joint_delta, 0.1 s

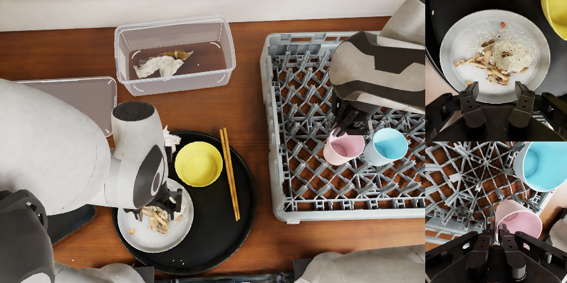R joints 3 -17 -11 -159 6 131 14, 324 -269 170, -18 16 -97, -93 -34 12, 5. L joints -21 -6 -3 -175 -14 147 -53, 171 155 58, -38 3 -93, -5 -100 -1, 60. Camera 24 28 889, 37 -2 -93, -5 -100 0

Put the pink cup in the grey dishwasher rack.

R503517497497509520491495 L482557501501460557529500
